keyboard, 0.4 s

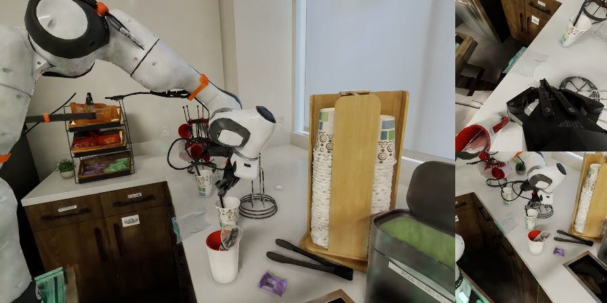R -44 363 765, -42 83 37, 63 -3 78, 7. Camera 503, -2 27 96, 100 7 0

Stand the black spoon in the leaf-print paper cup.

> f1 z17
